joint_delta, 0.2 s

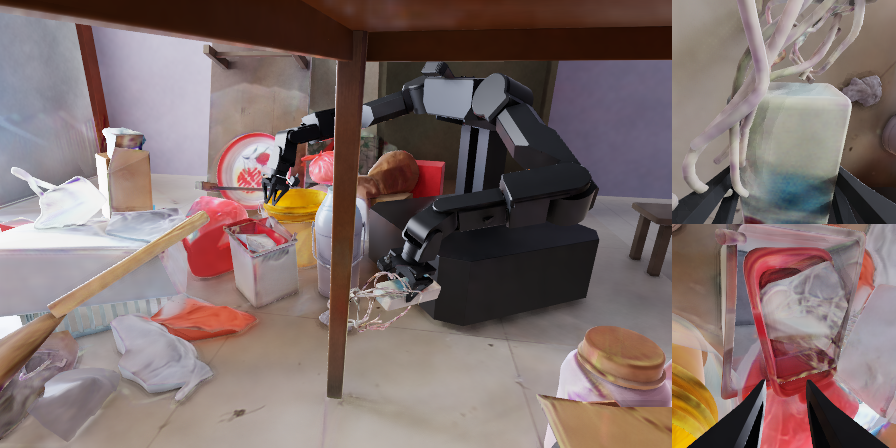R joints -67 34 72 -67 9 61 11, 579 -220 309, 37 18 -91, 82 39 41, 31. L joints 22 -59 -43 95 86 34 -56, 382 370 234, 20 -19 -96, 23 -94 24, 62. Camera 834 1159 731, -32 -88 -34, -94 34 0

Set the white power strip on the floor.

R500515570480607448439501 L476508471385467433506482
